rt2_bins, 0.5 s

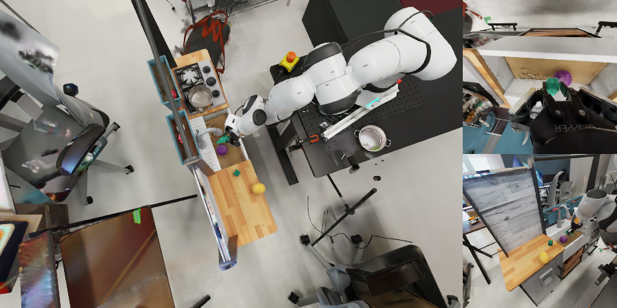R 653 -27 4, 40 -11 -91, -6 99 -15, 41. Camera 733 306 1244, -6 -19 -98, -96 29 0

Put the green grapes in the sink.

0 125 110 101 130 136 122 254
